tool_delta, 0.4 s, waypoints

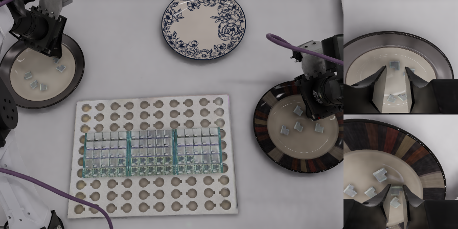R 265 826 323, -12 94 33, 92 -2 39, 18. L -365 808 501, 20 93 32, 88 -2 -48, 28. Camera 854, -7 93 36, 100 8 0

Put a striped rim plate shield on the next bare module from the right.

R501501499501501500515 L500500500501500500501
